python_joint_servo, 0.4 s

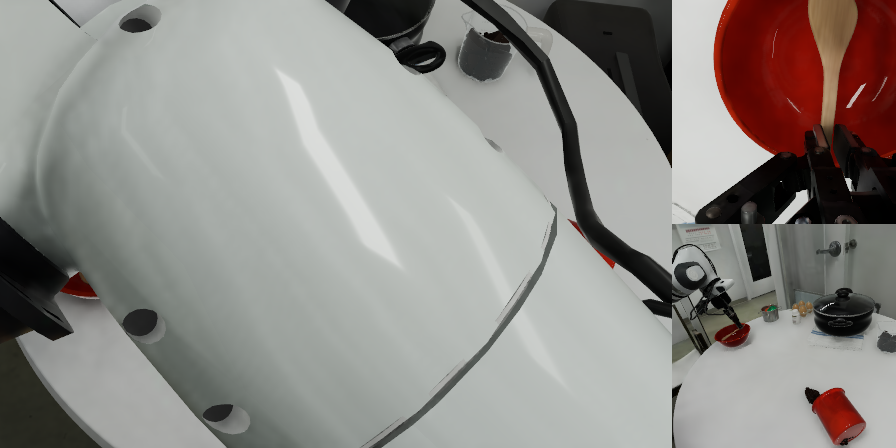R joints 52 64 -22 -100 12 166 43, 579 276 70, 22 -17 -96, 22 97 -12, 9. Camera 1 197 862, 55 -18 -81, -10 -98 15
arm.servo_j([0.903, 1.120, -0.391, -1.746, 0.208, 2.892, 0.759])
arm.gripper.move(0.009)

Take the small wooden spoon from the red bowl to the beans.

arm.servo_j([0.783, 0.953, -0.286, -1.893, 0.207, 3.001, 0.640])
arm.gripper.move(0.000)
